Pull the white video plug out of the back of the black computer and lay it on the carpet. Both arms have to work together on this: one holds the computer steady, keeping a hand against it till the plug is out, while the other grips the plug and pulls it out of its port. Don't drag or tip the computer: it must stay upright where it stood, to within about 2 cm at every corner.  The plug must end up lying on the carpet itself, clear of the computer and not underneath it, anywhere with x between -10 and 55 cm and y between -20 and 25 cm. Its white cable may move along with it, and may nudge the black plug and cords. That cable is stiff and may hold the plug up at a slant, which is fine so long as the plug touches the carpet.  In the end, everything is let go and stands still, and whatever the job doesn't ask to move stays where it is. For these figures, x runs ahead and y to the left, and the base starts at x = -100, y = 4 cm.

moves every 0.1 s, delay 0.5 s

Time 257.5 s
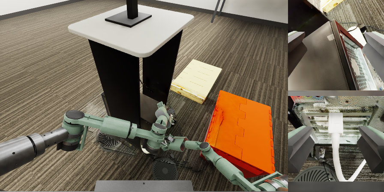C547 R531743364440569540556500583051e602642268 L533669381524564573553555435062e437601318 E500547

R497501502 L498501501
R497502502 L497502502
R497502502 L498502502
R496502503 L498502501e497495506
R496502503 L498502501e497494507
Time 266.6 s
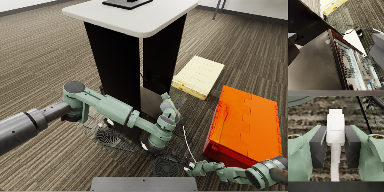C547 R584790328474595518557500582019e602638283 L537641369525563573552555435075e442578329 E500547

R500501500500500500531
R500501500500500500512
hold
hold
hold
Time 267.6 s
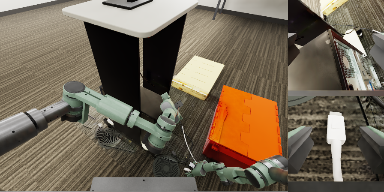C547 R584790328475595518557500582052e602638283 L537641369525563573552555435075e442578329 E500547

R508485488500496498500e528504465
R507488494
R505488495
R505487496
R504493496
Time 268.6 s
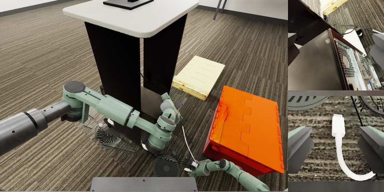C547 R585779326474595518557500582052e620641260 L537641369525563573552555435075e442578329 E500547

R505488496
R505488496
R504488496
R502493497
R501498498
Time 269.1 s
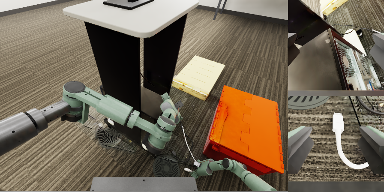C547 R587773325474595517557500582052e626640255 L537641369525563573552555435075e442578329 E500547

hold
hold
hold
hold
hold
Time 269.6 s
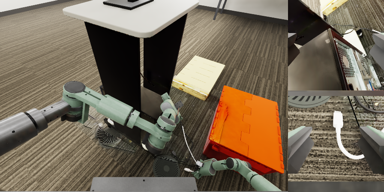C547 R589767324474595517556500583052e630639251 L537641369525563573552555435075e442578329 E500547

hold
hold
hold
hold
hold
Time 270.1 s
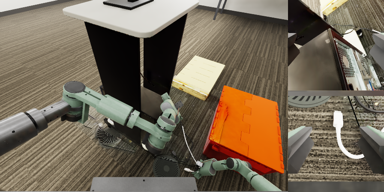C547 R589767323474595517556500583052e630639251 L537641369525563573552555435075e442578329 E500547

hold
hold
hold
hold
hold
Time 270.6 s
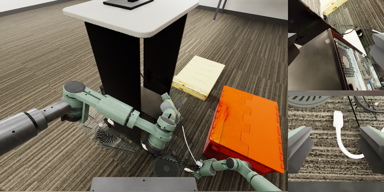C547 R589767323474595517556500583052e630639251 L537641369525563573552555435075e442578329 E500547

done
